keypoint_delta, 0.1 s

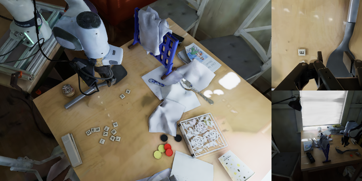R -130 732 415, 2 100 -3, -66 4 75, 44. Camera 820, 0 89 45, 100 0 0

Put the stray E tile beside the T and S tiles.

R565514466491503513496497505
